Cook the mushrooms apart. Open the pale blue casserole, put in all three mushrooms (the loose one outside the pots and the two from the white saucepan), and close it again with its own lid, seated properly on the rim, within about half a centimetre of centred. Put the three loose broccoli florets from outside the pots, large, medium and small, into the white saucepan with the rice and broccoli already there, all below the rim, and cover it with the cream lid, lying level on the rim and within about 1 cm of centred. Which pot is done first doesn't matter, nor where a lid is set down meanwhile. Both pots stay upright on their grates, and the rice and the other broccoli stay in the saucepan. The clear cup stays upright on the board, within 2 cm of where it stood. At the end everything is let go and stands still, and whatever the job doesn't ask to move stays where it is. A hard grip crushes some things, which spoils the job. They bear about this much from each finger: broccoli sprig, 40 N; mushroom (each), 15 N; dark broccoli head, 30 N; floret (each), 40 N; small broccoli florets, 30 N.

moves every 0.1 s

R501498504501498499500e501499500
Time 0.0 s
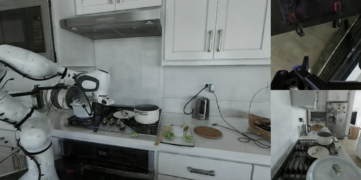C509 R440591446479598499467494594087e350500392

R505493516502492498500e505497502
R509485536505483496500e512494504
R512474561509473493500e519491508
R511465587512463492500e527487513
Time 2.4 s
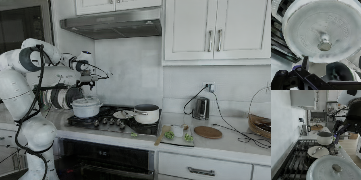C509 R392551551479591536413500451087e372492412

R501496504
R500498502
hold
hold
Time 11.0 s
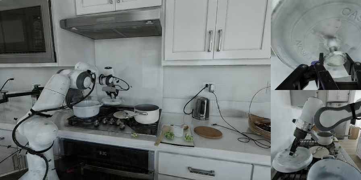C509 R443580608504590543402496517037e407516465

R499535497498500496490
R498534497498500496490
R499533497498500496490
R498531496497500496490
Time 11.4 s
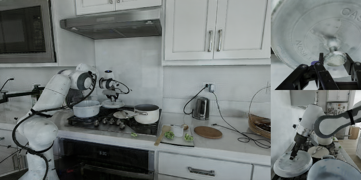C509 R443588608504590543402496517037e407518465

R499524497497500496490
R498521497497500496490
R498518497498500496490
R498517497498500496490
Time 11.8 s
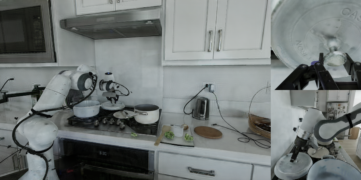C509 R443592608504590543402496517037e408518466

R498518497498500496490
R498519497498500496490
R498519497497500496490
R498516497497500496490
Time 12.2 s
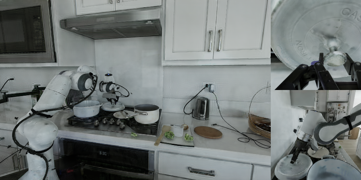C509 R444595608504590543402496517037e408519466

R497513497497500496490
R497510497498500496490
R497508497498500496490
R497508497498500496490
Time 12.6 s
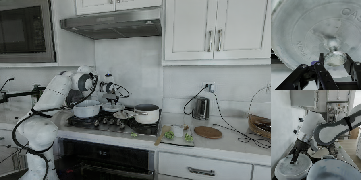C509 R444596608504590543402496517037e408519467

R497509496497500496490
R497508497498500497490
R498505497
R499504497
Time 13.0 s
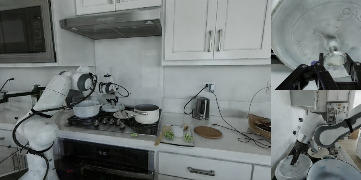C509 R443597608507591542401500517037e407519467

R499503497
R500503497
R500503497
R500502496
R500502496
R500502497
